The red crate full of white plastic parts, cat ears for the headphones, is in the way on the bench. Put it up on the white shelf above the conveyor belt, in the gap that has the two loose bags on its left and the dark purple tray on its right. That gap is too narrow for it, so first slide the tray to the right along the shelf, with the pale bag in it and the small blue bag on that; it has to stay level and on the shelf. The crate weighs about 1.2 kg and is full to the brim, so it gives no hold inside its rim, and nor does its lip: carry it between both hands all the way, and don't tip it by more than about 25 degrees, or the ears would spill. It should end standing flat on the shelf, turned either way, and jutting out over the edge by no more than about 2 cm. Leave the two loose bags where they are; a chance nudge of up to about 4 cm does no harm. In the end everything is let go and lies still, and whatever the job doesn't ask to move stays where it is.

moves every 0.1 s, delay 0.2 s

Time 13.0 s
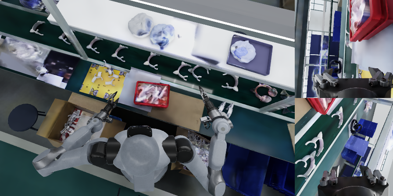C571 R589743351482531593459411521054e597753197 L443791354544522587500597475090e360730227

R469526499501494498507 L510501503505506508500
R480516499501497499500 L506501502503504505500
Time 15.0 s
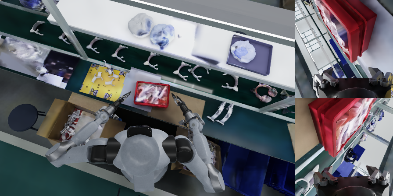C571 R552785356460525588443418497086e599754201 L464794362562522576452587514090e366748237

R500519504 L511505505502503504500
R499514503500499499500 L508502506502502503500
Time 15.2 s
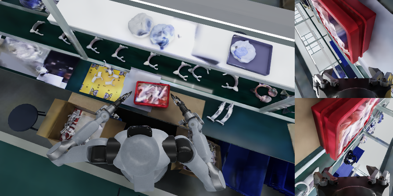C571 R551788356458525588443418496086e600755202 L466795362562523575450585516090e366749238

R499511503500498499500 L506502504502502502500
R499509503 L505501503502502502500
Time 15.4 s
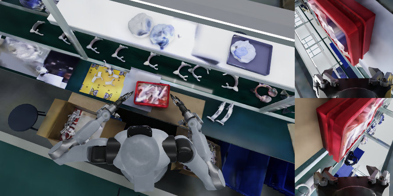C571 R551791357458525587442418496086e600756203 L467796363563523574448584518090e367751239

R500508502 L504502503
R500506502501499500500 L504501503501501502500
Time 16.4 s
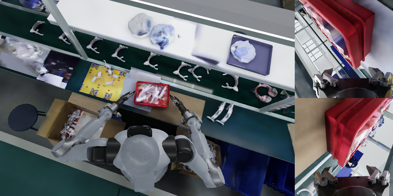C571 R550796358456524587442419494086e600758206 L470797365564523573445581522090e369754242

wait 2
R489500501 L511501499
R478500501 L521501498500501501500
R471498500 L527499496
R471498500500501500500 L527498497
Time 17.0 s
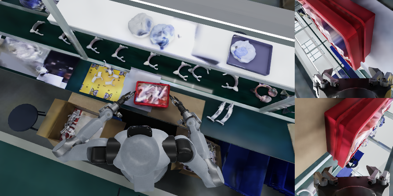C571 R547796358457525587442419494086e599759206 L474798365564524573445580522090e371756243

R476497500500500500500 L523497495500502499500
R480496499 L518495495
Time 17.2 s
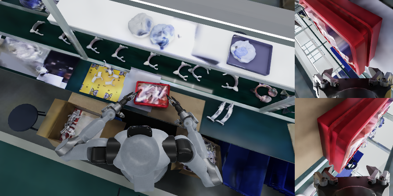C571 R540797358457525587442419495086e597762207 L481798364565525572445580523090e373760244

R488495499501498501500 L512495496501502498500
R487494497501497502500 L513493493501502497500
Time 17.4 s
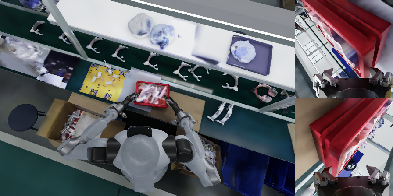C571 R538796359458525587441419494087e596762207 L482798364565524572445580523090e374761244

R486490497501497502500 L514489492501503497500
R484486497502496503500 L516485492501503496500
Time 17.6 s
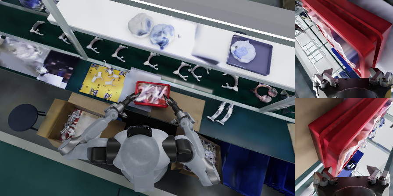C571 R538796359458525587441419494088e596763207 L482798364565524572445580523090e374761244

R484483497502496503500 L517481491501504496500
R483479497502496503500 L517477491501504496500
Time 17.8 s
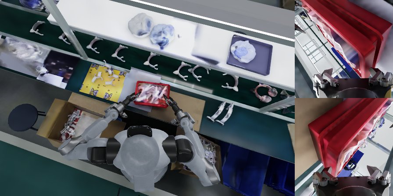C571 R538796359458525587441419494089e596763207 L482798364565524572445580523090e375761244

R484473497503496503500 L517471492502504496500
R484469496503496503500 L517467492502504496500
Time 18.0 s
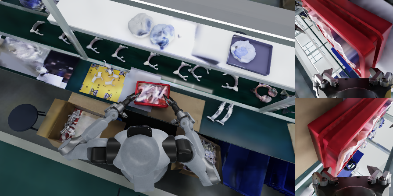C571 R538794359457525587441419494090e597762207 L483796364565524572445580523090e374761244

R487464495502497503500 L520462492502504496500
R489460496502497503500e510490500 L522457493502505496500
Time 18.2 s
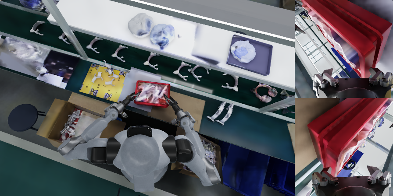C571 R538792359457524587441419494090e597762207 L483794364565524572445580523090e374760245

R494454497503497502500e512488500 L527451494502506496500
R497451497503498502500 L531447495502506496500
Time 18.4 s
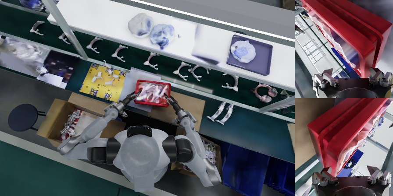C571 R540787359458525587442419495090e598760207 L484789365565524572445580523090e374760246

R501445497502499502500 L536441497502507496500
R503442497502498502500 L537437497503507496500
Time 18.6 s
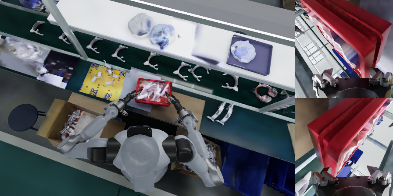C571 R543780360459524588442419496090e600758206 L487782365566525570445580523090e374761249

R503439497504498501500 L537434497503507495500
R503442496503499501500 L538436496502508495500
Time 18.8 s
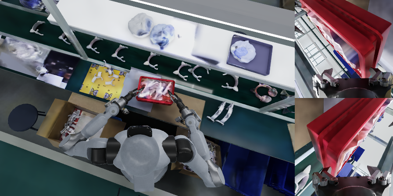C571 R547771360461525589442419497090e601757206 L491773367568525569445580524090e376762254

R501443495503498501500e512489504 L537436495503508496500
R500442495503497501500e514489507 L536436493503507496500
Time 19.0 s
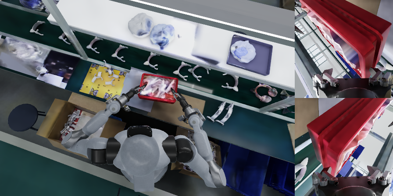C571 R552759360464524590442419499090e603754206 L497762369570525567446581525090e380764262

R500443494502497500500 L535436491503507496500
R499443493503498500500 L534436490503508496500
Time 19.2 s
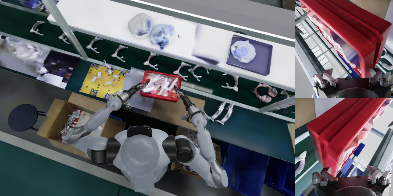C571 R557750360465525590442418500090e605753207 L501752370571525566447580526090e383765270

R498441493503498500500 L533435488503507496500
R497442492503497500500 L532436487503507497500
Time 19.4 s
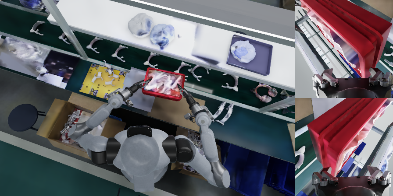C571 R560743360467525591442419501090e607752209 L505745371572525565447581527090e386765276

R497441492504497499500 L531436485503507497500
R497443491503497499500e519482515 L530437485503507497500
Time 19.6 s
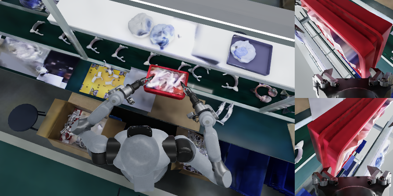C571 R563733360468525591442419502090e610751211 L508735371573525564448580528090e390764285

R496443490503497499500e520480516 L529439484502507497500
R497446490502497500500 L529439483502507497500
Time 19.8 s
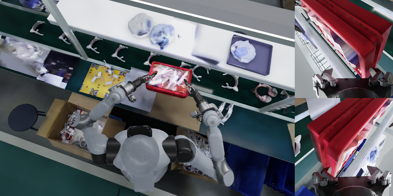C571 R566722359470525592442419503090e613748214 L512724371573525563448580529090e394760293

R498446490502497500500 L529439482502507497500
R498444491502497499500 L528439482502507497500
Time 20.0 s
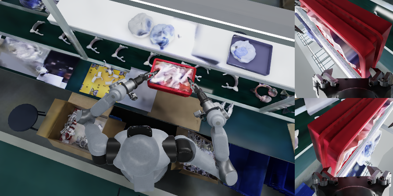C571 R570710357471525592442419504090e618744218 L516712371574525562448580530090e400754304

R498444491502497499500 L528440482502507497500
R499444491503497500500 L528440483502506497500
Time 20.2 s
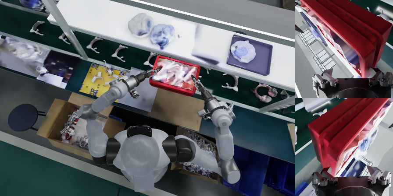C571 R573700355473526593441419505090e621739223 L519702370575525561448580531090e404748312

R498449492503497500500 L526446483502506497500
R497454493502497500500 L523451484502506497500e509458522
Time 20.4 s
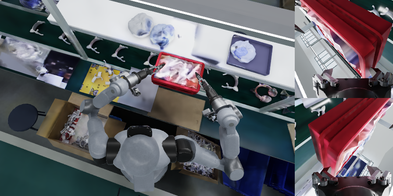C571 R575693355473525593441419505090e624736227 L521694370576525560449580531090e408743316

R494464494502497500500 L519462485501505498500e501462516
R492471495502497500500 L517469486501505498500
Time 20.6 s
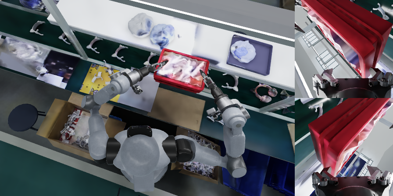C571 R578683353474525593441419505090e627732231 L524684369577524560450580532090e410733322

R489484496501497500500 L514483487501505498500
R486491497502496500500 L511491487501504498500e500493502
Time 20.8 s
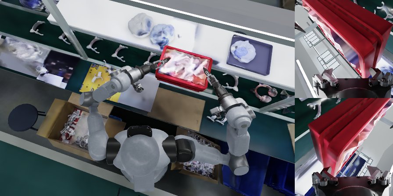C571 R580679353475525594441419506090e628730233 L525680369577524559450580533090e410729323

R485495497502496500500 L510494487501504498500e499495501
R485495497502496500500 L510493487501504499500
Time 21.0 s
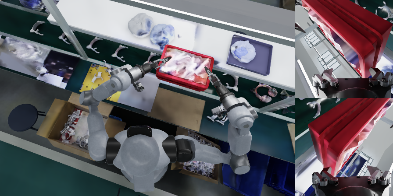C571 R580678353475525594441419506090e628729234 L526680369577524559450580533090e410728324

R485495498501496500500 L510493487501504499500
R485495498501496500500 L509494487501504498500
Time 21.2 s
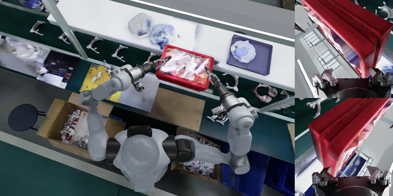C571 R580678353475524594441419506090e628729234 L526679369577524559450580533090e410728324

R485495498501496500500 L509495487501504498500
R484496497501496500500 L509495487501504498500
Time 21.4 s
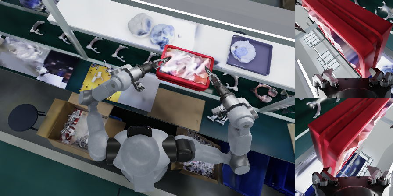C571 R580678353475524594441419506090e628729234 L526679369577524559450580533090e410727324

R484496497501496500500 L509495488501504498500
R485496497502496500500 L509495488501504498500
R484496497502496499500 L509495488501504498500
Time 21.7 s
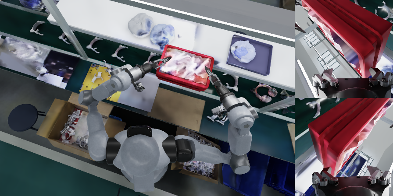C571 R580678353475524594442419506090e628729234 L526679369577524559450580533090e410727324

R484496497501496499500 L509495488501504498500
R484496497501495499500 L509495488501504498500
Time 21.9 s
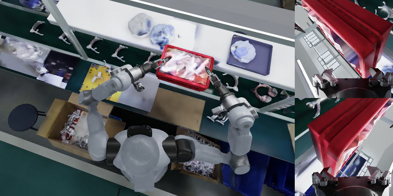C571 R580678353475524594442419506090e628729234 L526679369577524559450580533090e410727324

R484495497501495500500 L509495488501504498500
R485495498502496500500 L509495488501504498500
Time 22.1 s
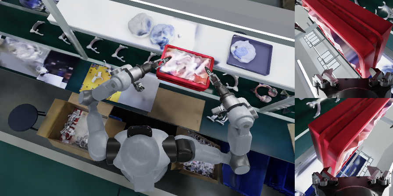C571 R580678353475525594441419506090e628729234 L526679369577524559450580533090e410727324

R485495498502496500500 L509495488501504498500
R485496498501496500500 L509495488501504498500
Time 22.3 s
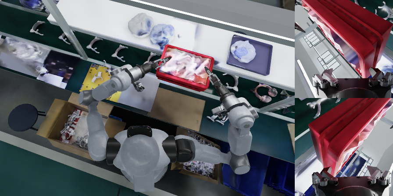C571 R580678353475525594441419505090e628729234 L526679369577524559450580533090e410727324

R487496503501496500500 L513495493501504498500
R490496509501496500500 L518495498501505498500
